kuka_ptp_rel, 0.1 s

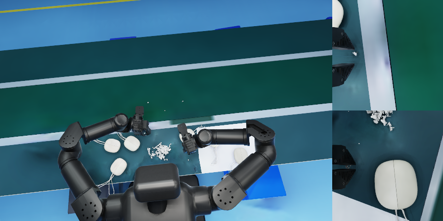R joints -89 -62 118 -132 -143 23 -64, 260 -187 43, 0 -1 -100, 24 -97 1, 7. L joints -87 36 -108 -98 157 29 66, 406 77 38, -1 0 -100, -12 -99 1, 27. Camera 51 -48 1270, 37 -2 -93, -11 -99 -2

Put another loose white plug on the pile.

R: GRIP(0.0)
L: PTP_REL {A1 0.04, A2 -0.09, A3 -0.02, A4 0.60, A5 -0.13, A6 0.44, A7 -0.26}
L: GRIP(28.0)
